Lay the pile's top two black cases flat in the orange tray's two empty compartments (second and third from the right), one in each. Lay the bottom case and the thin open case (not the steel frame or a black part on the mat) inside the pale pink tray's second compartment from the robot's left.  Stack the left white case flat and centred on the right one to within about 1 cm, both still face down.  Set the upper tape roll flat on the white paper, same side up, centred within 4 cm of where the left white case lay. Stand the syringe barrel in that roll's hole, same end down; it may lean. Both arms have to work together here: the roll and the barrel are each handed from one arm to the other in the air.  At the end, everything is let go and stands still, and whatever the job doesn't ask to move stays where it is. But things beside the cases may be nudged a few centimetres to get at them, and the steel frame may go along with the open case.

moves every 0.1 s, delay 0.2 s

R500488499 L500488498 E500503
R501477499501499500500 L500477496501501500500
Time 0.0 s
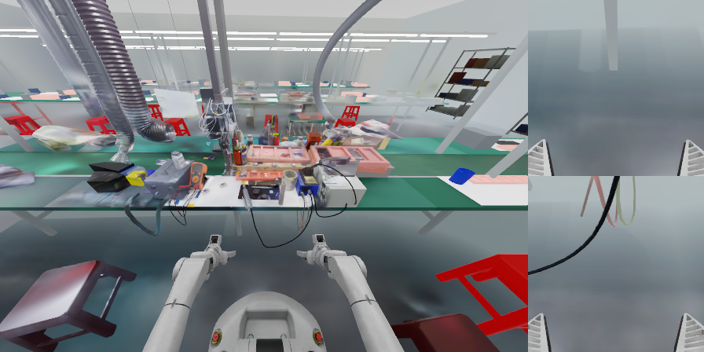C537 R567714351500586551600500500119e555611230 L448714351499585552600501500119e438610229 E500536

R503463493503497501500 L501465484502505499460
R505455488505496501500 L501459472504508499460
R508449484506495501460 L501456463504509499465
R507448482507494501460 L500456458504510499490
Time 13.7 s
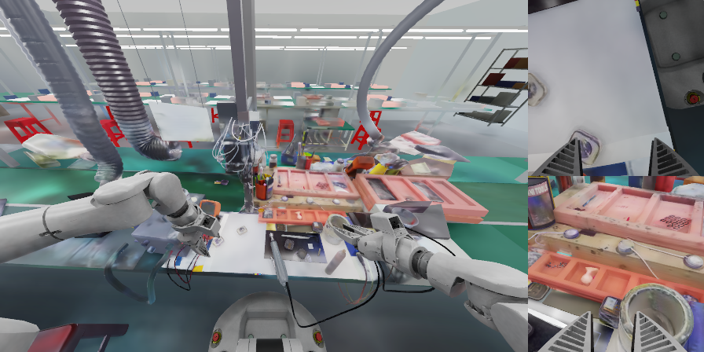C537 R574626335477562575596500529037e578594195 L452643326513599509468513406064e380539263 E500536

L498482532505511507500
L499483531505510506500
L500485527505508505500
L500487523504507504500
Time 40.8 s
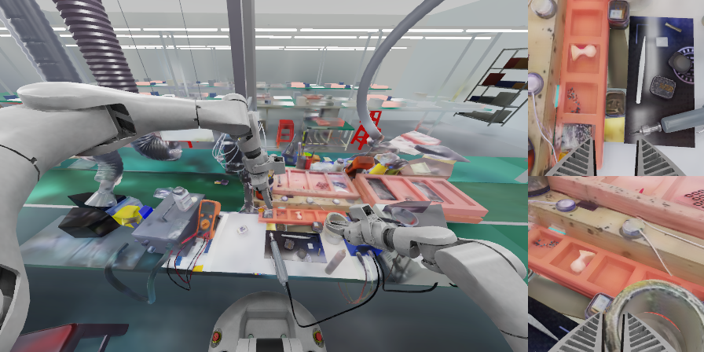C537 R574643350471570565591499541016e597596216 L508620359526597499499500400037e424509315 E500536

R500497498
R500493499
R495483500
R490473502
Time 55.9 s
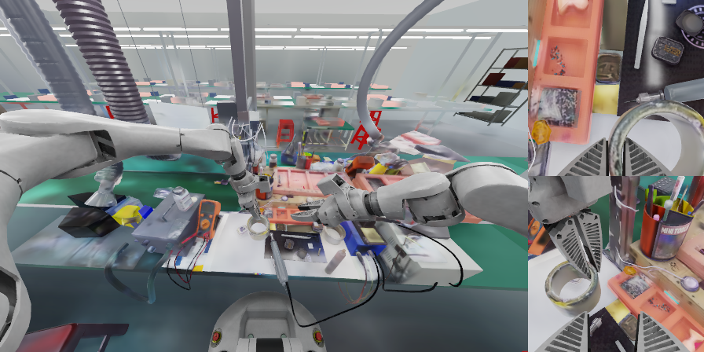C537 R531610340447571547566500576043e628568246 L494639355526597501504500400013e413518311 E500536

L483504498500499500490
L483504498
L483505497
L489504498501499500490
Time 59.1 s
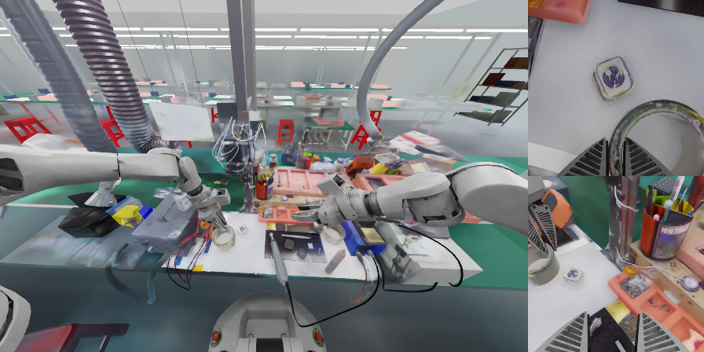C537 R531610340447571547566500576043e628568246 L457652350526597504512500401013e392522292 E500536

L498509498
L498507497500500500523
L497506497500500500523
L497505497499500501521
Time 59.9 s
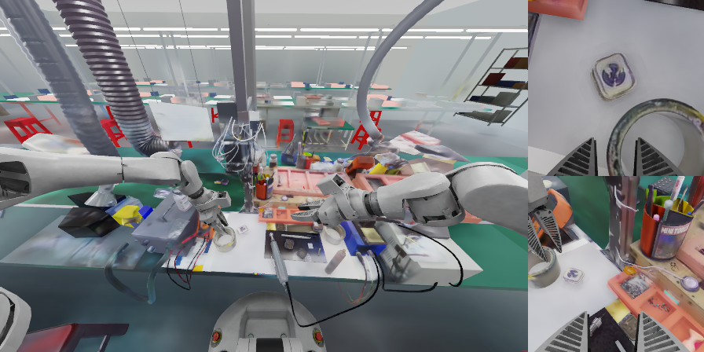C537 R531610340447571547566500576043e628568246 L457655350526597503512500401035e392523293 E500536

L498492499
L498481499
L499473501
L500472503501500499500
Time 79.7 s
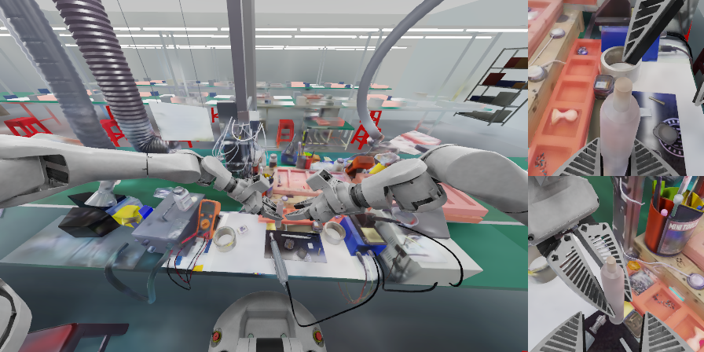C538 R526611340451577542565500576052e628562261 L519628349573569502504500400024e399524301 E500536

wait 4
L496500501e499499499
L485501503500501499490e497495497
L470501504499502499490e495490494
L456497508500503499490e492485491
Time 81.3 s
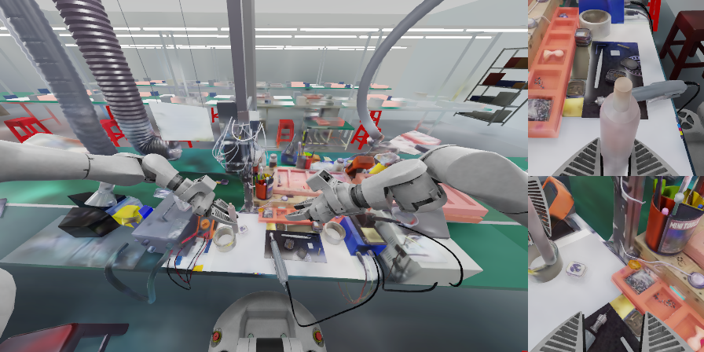C538 R526611340452577542566500576052e627563261 L467627341572568489491494401024e391513290 E500536

L489495498e498498496
L497498500
hold
hold
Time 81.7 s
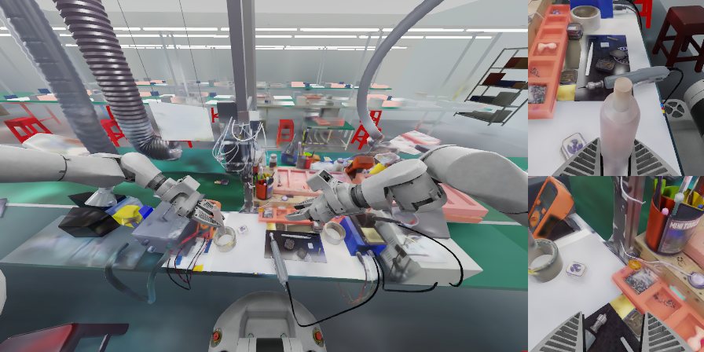C538 R526611340452577542566500576052e627563261 L459626339572568489489496401024e390512287 E500536

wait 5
L500505500
L500511500
L500517499
L501518498
L501513498
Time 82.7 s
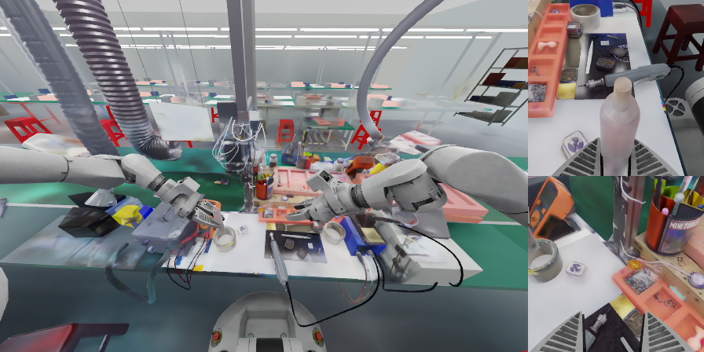C538 R526611340452577542566500576052e627563261 L459629339572568489488496401024e390513289 E500536

L501513498
L500515500
L500517499
L501516499
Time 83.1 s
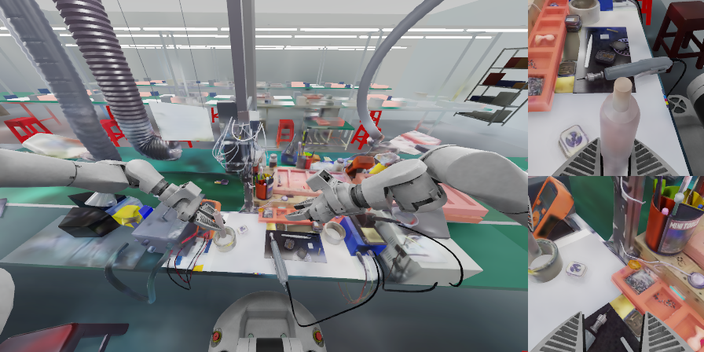C538 R526611340452577542566500576052e627563261 L459634339572569489488497401024e392516291 E500536

L502516499
L502516499
L502514499
L502511499
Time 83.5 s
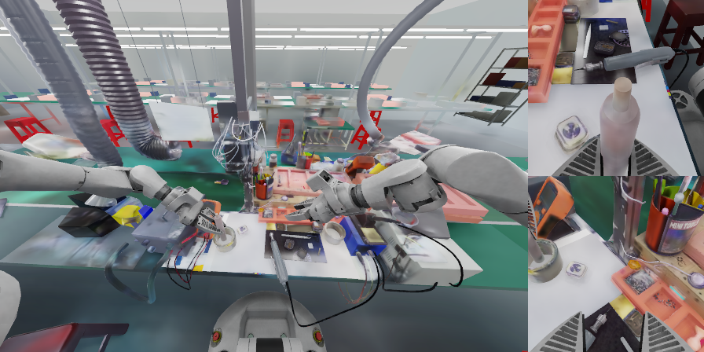C538 R526611340452577542566500576052e627563261 L459640339572569489488496401024e393520294 E500536

L502510500
L502507500
L502505500
L503502501500499499532
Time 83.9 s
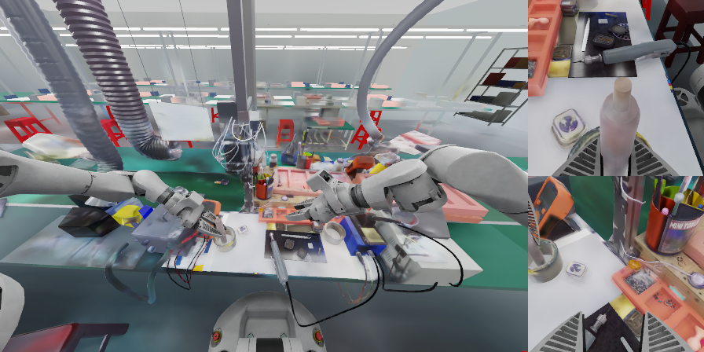C538 R526611340452577542566500576052e627563261 L459644339572569488487496401024e394522296 E500536

L503500501500499499532
L502499501500500499522
L502499500
hold
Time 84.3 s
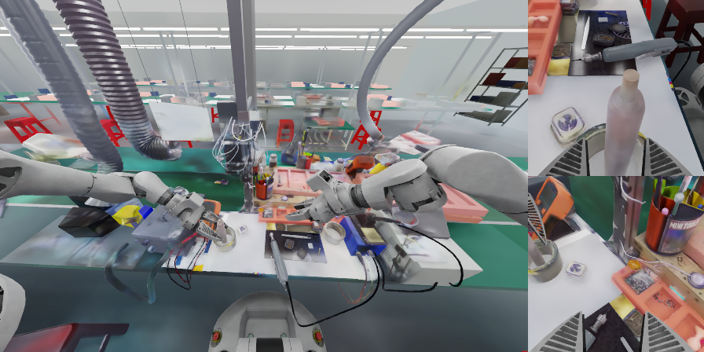C538 R526611340452577542566500576052e627563261 L459644339572569489487497401054e395523296 E500536

hold
hold
L496496500
L491491501
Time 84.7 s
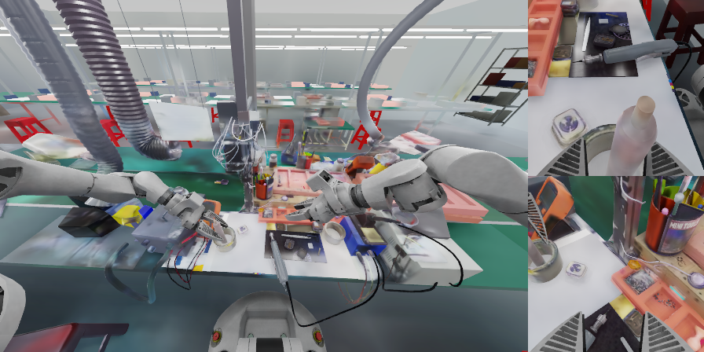C538 R526611340452577542566500576052e627563261 L459644339572568489488497401054e395523296 E500536

L484484504
L481480506
L479475507
L478472507
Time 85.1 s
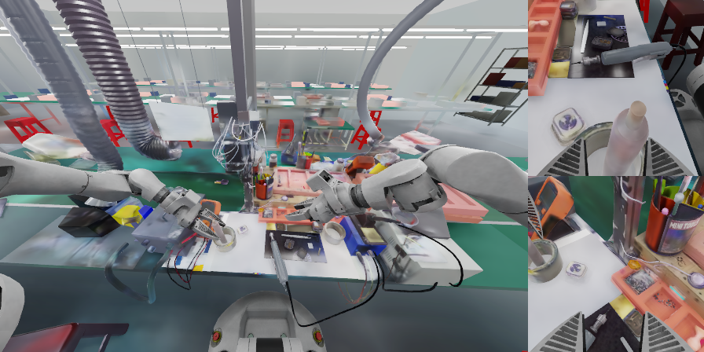C538 R526611340452577542566500576052e627563261 L455639339572568488487496401054e393521294 E500536

L476471507
L476471507
L485482506e499489496
L493493505e502493501
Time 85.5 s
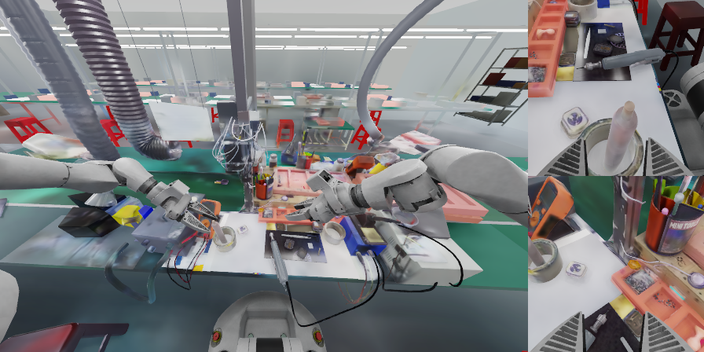C538 R526611340452577542566500576052e627563261 L447628340572568487487496401054e391517291 E500536

L498497504
L499498503
L499499502
L499499502
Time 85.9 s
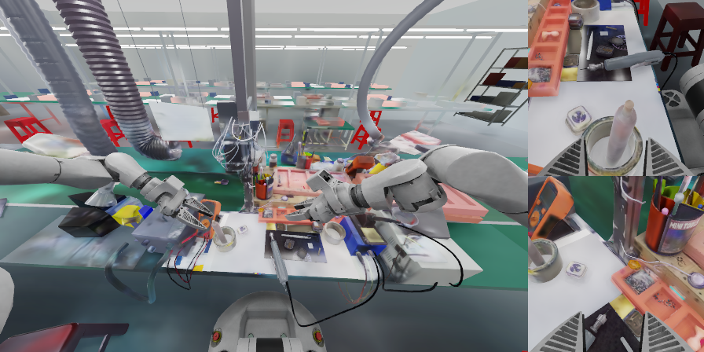C538 R526611340452577542566500576052e627563261 L445627341572568488487496401054e391515290 E500536

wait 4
R499505503497503499500
R499511505494507498500
R499504514496509498500
R497497514499507499500
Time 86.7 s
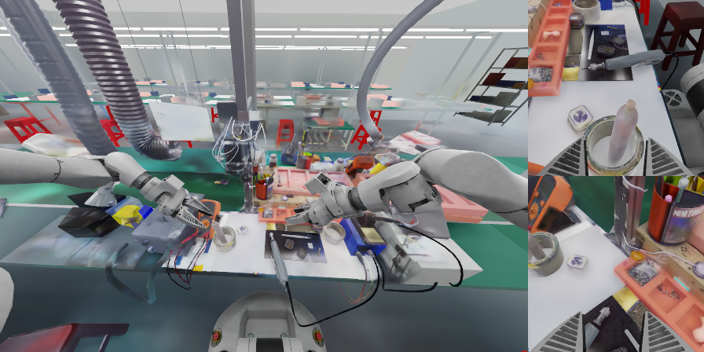C538 R527616339455580539569503572052e626564264 L445627341572568488488496401054e391515290 E500536

R496498512498507499500
R496505509495508498500
R496505513495509498500e491496524
R495500511498506500500e498489517
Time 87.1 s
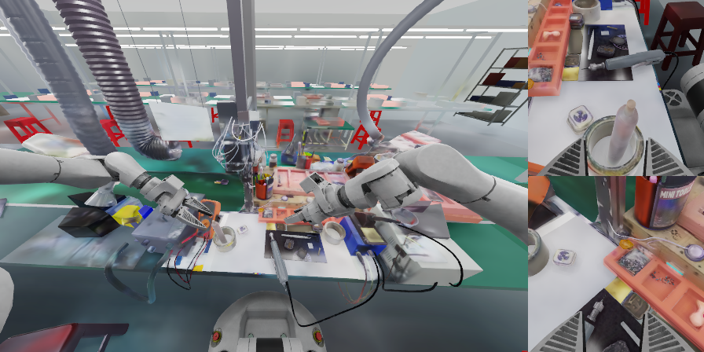C538 R527620342463585538576504564052e623565272 L445627341572568488488496401054e391515290 E500536

R497497514498507499500
R498506509495509498500
R496507511495510498500
R499496516499507499500
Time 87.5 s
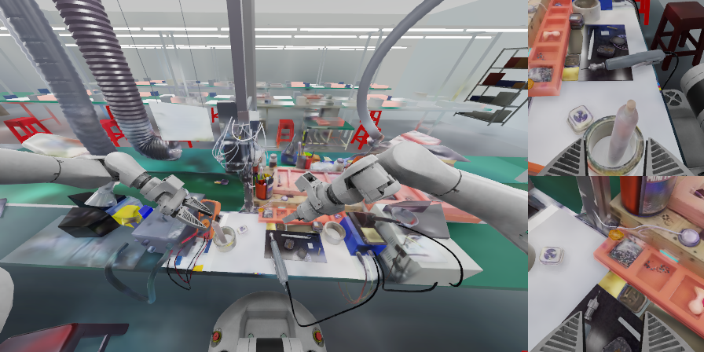C538 R526625342469589534582507556052e621562279 L445627341572568488488496401054e391515290 E500536

R500491521500507499500
R498505511495509498500e497466523
R497501517496510498500e493462528
R496490522500507499500
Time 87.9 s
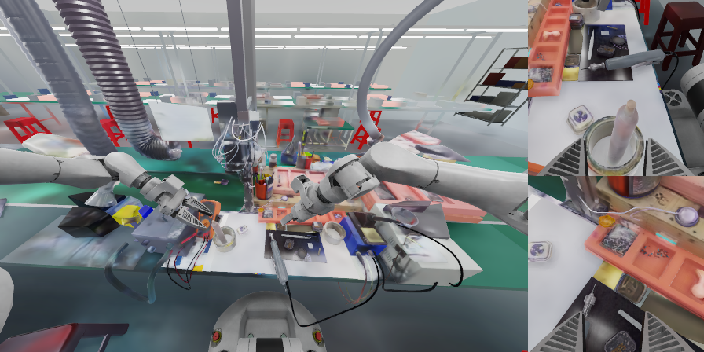C538 R526631343476593529588508547052e620554286 L445627341572568488488496401054e391515290 E500536

R495494517499507499500
R497507508495509498500
R496506513495510498500
R496500513498507499500
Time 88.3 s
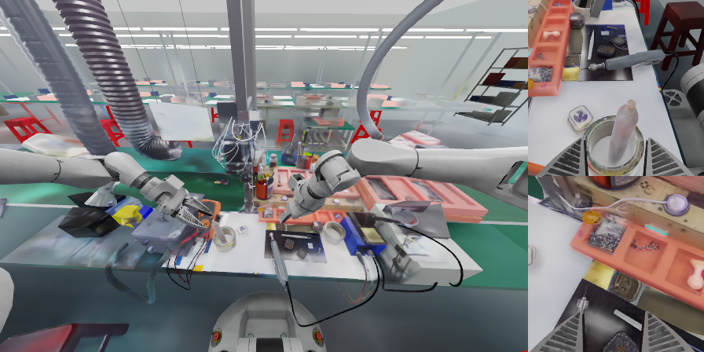C538 R526633347482595527593507536052e617545294 L445627341572568488488496401054e391515290 E500536

R497503510497506498500e487483516
R498509507494508497500e484483519
R495507512495510498500
R496504509497507499500
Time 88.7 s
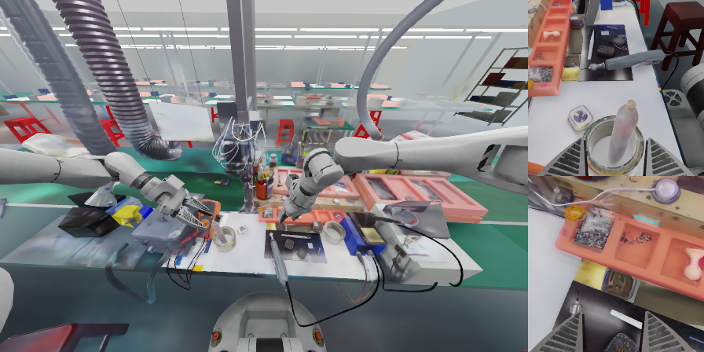C538 R525636350488597521596506526052e612539301 L445627341572568488488496401054e391515290 E500536

R498508506496507498500e485486513
R499511506494508497500e481484516
R495507512495509498500
R496505508497507499500
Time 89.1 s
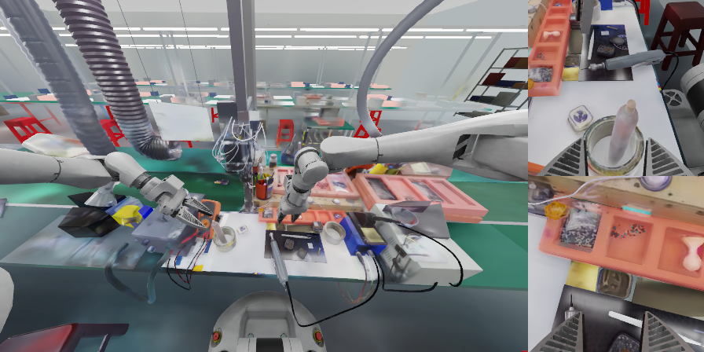C538 R525641352494599515599504515052e605536307 L445627341572568488488496401054e391515290 E500536

R498509505496506498500e484489511
R499513503495506498500e481487512
R496508511497506498500
R496506508498506499500
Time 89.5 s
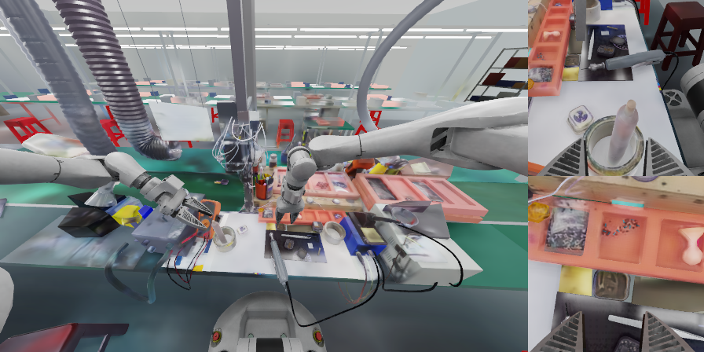C538 R524645354497600509600502506052e599534311 L445627341572568488488496401054e391515290 E500536

R498509503498504499500
R499511501498503500500e489492505
R499511501e489490506
R497504507501501500500
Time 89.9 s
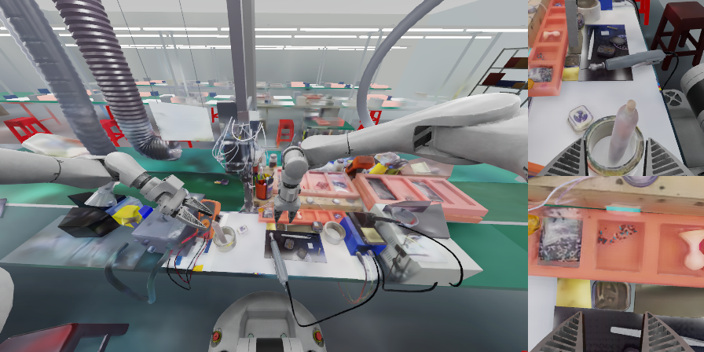C538 R524648355499600506600501501052e594533314 L445627341572568488488496401054e391515290 E500536

R497504506500502500500
R498506503
R498506500
R498506498
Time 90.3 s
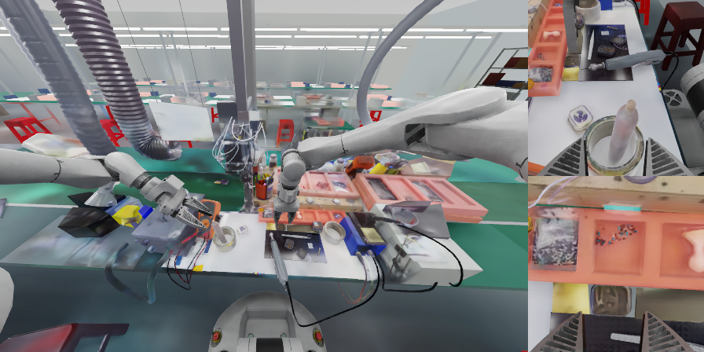C538 R524651357500600506600500499052e591531315 L445627341572568488488496401054e391515290 E500536

R499506499e495498502
R500506500e495497502
R498503503
R498502502
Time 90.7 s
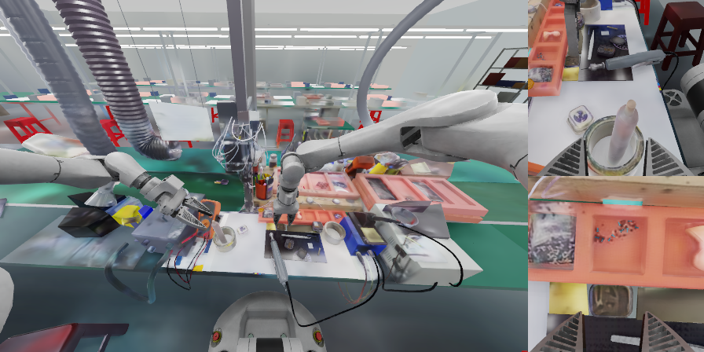C538 R523653357500600505600500499052e590532315 L445627341572568488488496401054e391515290 E500536

R499503501
R500504500
R500505500
R500504501
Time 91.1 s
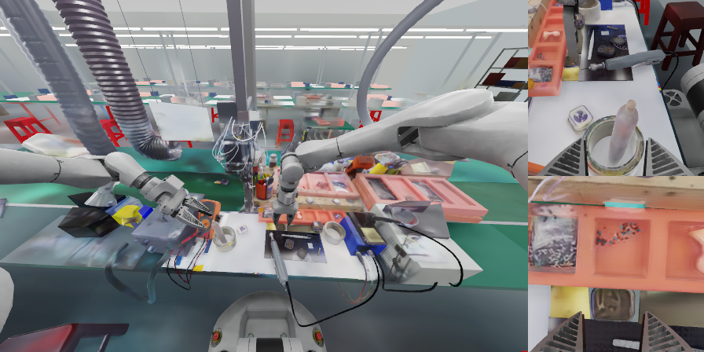C538 R523654357500600506600500499052e589532316 L445627341572568488488496401054e391515290 E500536

R500504501
R500504501
R500504501
R501504501
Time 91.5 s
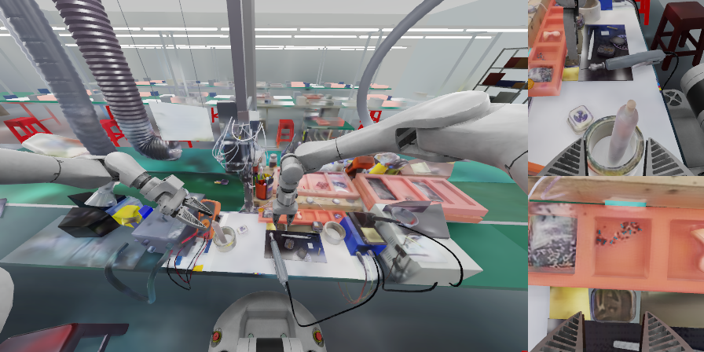C538 R523655357499600505600501499052e589532316 L445627341572568488488496401054e391515290 E500536

R501504501
R500504501
R500504501
R500504501
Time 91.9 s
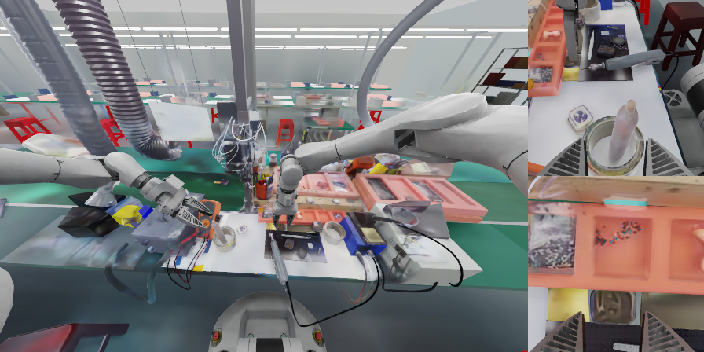C538 R523656358499600505600501499053e589533316 L445627341572568488488496401054e391515290 E500536

R500503501
R500502501
R501502501
hold
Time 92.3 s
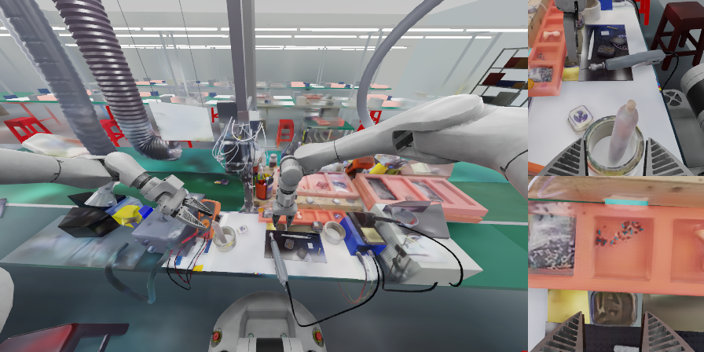C538 R523657358500600505600501499053e588533316 L445627341572568488488496401054e391515290 E500536

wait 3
R500501501
R500502502
R500502502
R500502501
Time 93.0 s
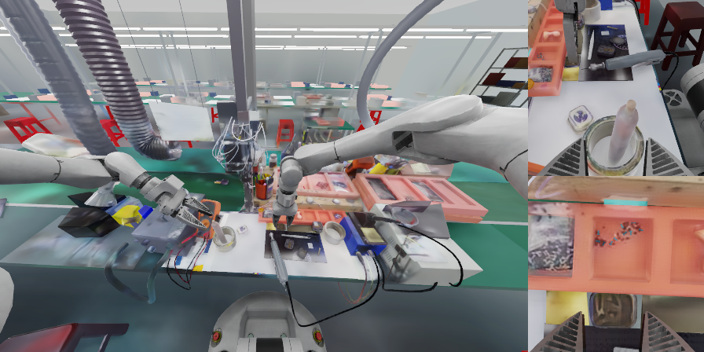C538 R523658358499600506600501498053e588534316 L445627341572568488488496401054e391515290 E500536

R500502500
R500503500
R500502499
R499502499
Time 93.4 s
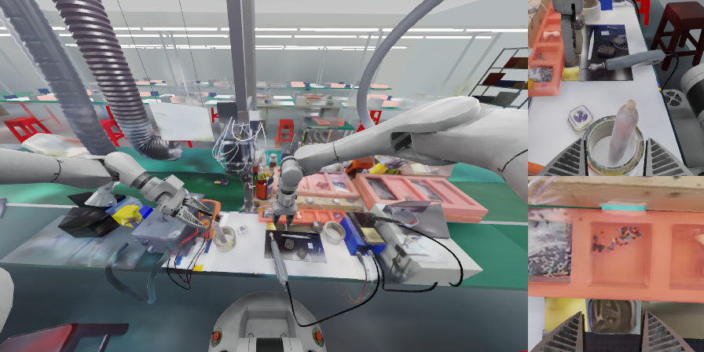C538 R523658359499600506600501498053e588534316 L445627341572568488488496401054e391515290 E500536

R499503499
R499503499
R500503498
R500503499
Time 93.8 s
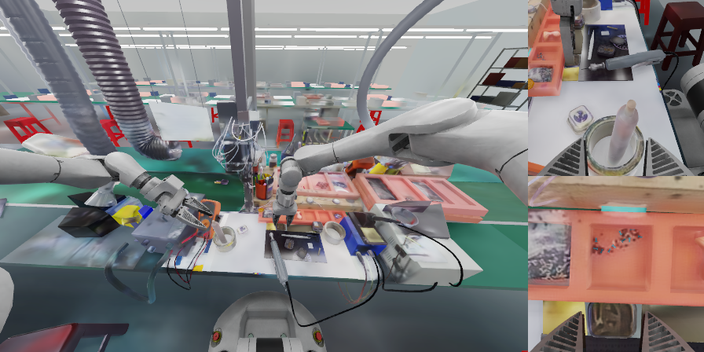C538 R523659360499600506600501498053e587535316 L445627341572568488488496401054e391515290 E500536

R500503499
R499502498
R499502498
R499502498
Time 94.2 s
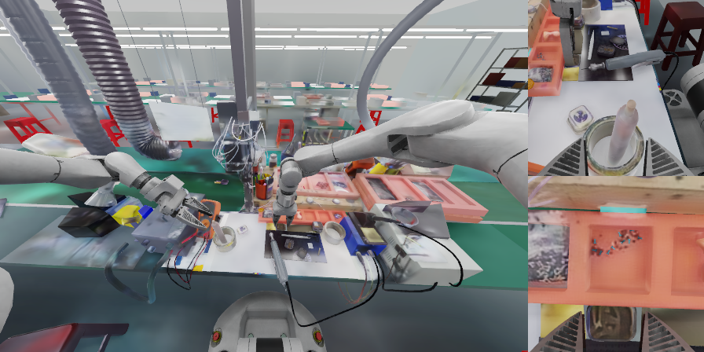C538 R523660360499600506600501498053e587536316 L445627341572568488488496401054e391515290 E500536

R499503498
R499503498
R500503498
R500503498
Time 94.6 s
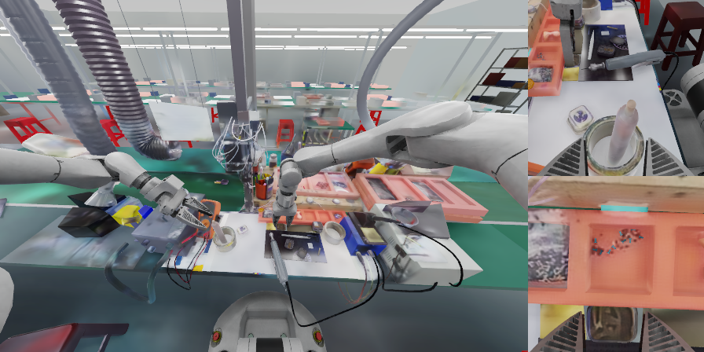C538 R523661360499600506600501498053e587536316 L445627341572568488488496401054e391515290 E500536

R500503498
R499503498
R499503498
R499503498
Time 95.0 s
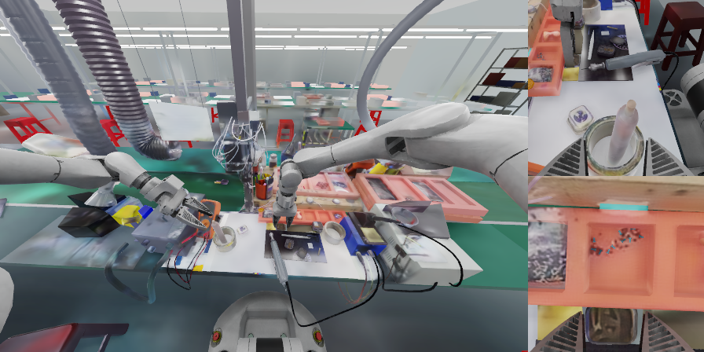C538 R523662360499600506600501498053e587537316 L445627341572568488488496401054e391515290 E500536

R500500500
hold
hold
R500498499
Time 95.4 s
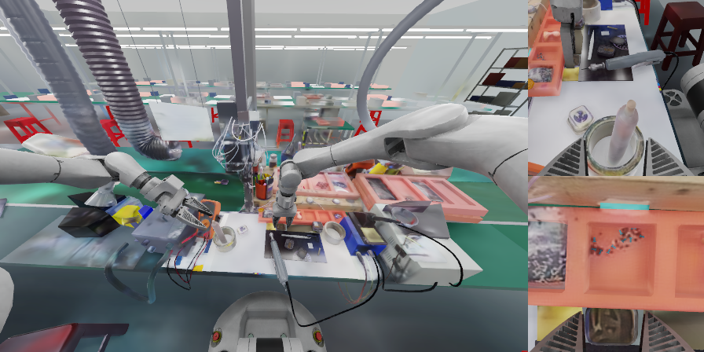C538 R523662360499600506600501498053e586537316 L445627341572568488488496401054e391515290 E500536

R499497498
R499497498
R499497499
R500497500
R500498500
R500498499
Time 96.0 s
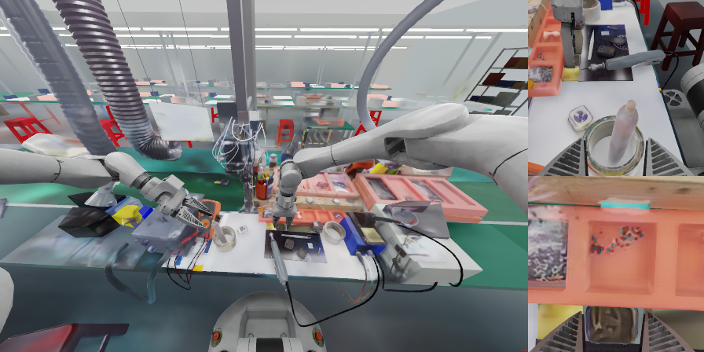C538 R523662360499600506600501499053e586537316 L445627341572568488488496401054e391515290 E500536

R500499499
R499501499
R499502500
R499503500
R499505499
R499505498500500500483
R499504498500500500483
R499504498500500500491
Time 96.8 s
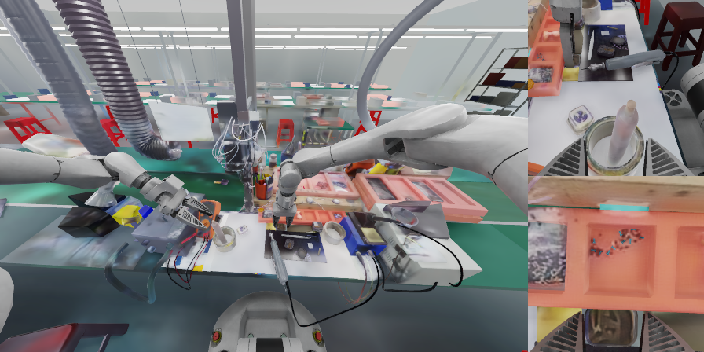C538 R523662361500600506600500498045e586537316 L445627341572568489488496401054e391515290 E500536

R499503498500500500493
R499503498500500501493
R499503497499500501493
R499503497
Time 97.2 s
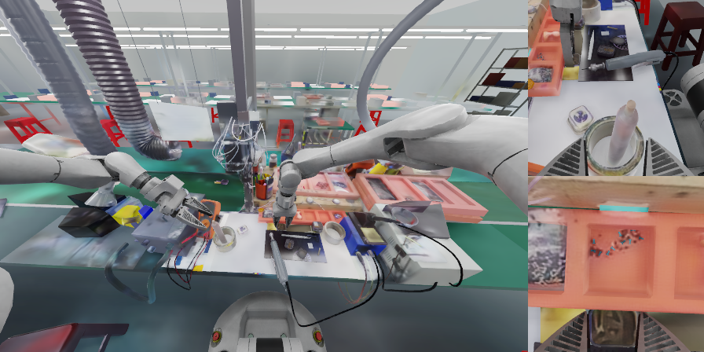C537 R523662361500600507600500498044e586537316 L445627341572568489488496401054e391515290 E500536

R499502497
R499502497
R499501497
R500500500
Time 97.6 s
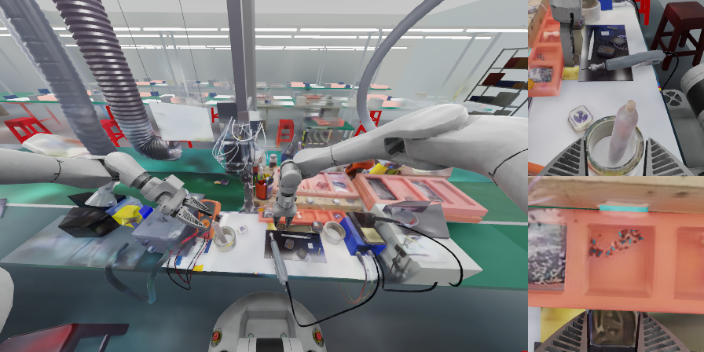C537 R523662361499600506600501498044e587537316 L445627342572568489488496401054e391515290 E500536

hold
hold
R498501499
R498501499
R498501498
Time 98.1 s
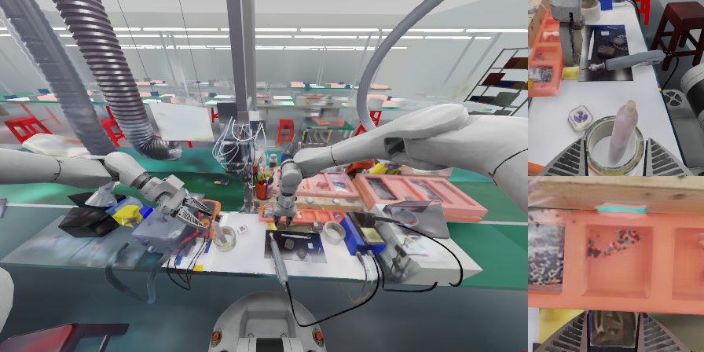C537 R524662361500600506600501498044e587537316 L445627341572568489488496401054e391515290 E500536

R499501498
R499501499
R499501499
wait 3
R500497498
R500494497
R506494499
R512496503
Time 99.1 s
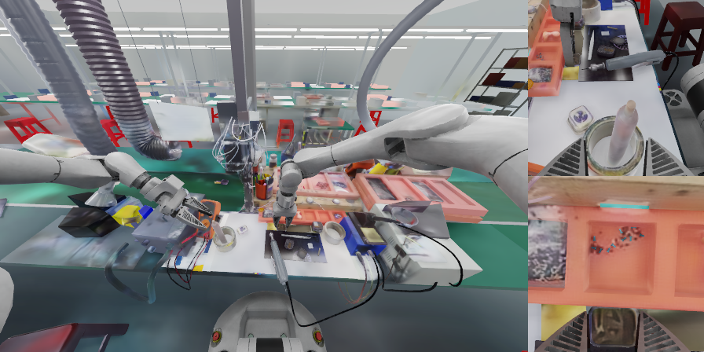C537 R523662359499600505600501499044e587537316 L445627342572568489488496401054e391515290 E500536

R515497504
R514498504
R511498504
R510499504
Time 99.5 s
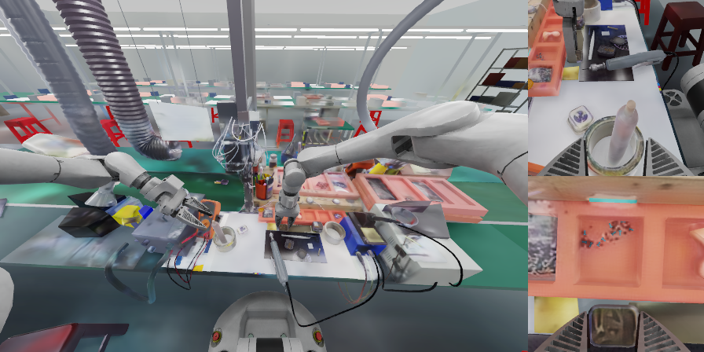C537 R526661359498600505600502498044e589536315 L445627342572568489488496401054e391515290 E500536

R510499504
R511499504
R510499504
R509499503
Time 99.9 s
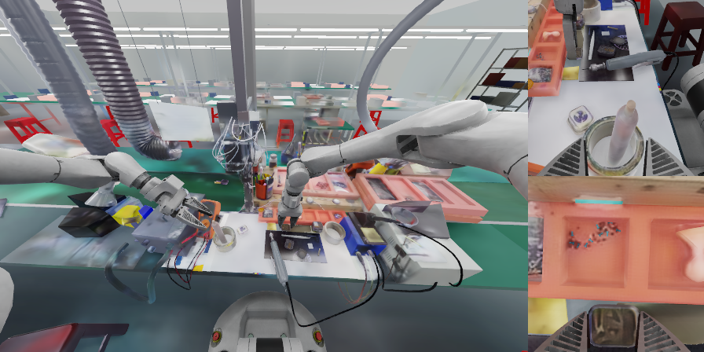C537 R529661359498600505600502498044e591535315 L445627341572568489488496401054e391515290 E500536

R508498503
R508498504
R508499504
R508499503
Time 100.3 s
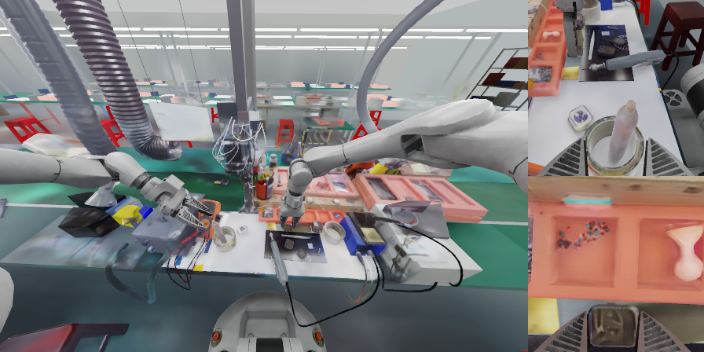C537 R531661359498600505600502498044e593535314 L445627342572568489488496401054e391515290 E500536

R507499503
R506499504
R506499504
R506499504
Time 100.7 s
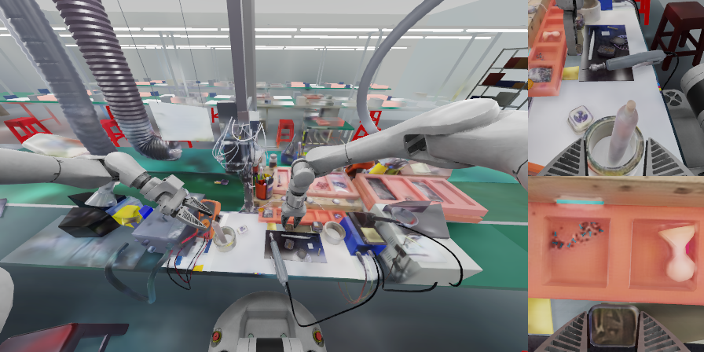C537 R533661359498600505600502498044e594534313 L445627342572568489488496401054e391515290 E500536

R505500504
R504501503
R505502503
R505502503
